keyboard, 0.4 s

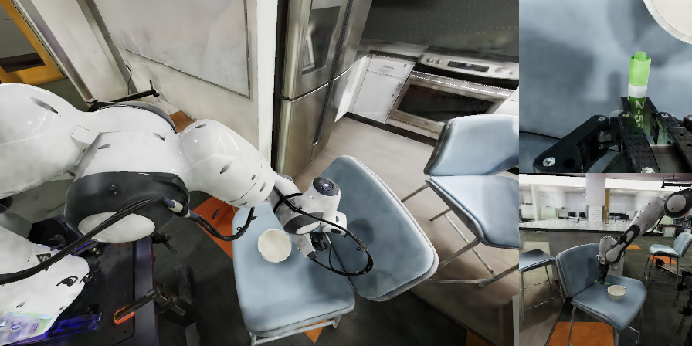R 188 713 323, 5 100 1, -44 2 90, 17. Camera 773, -1 71 71, 100 1 0

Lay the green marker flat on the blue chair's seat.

> f21 x17
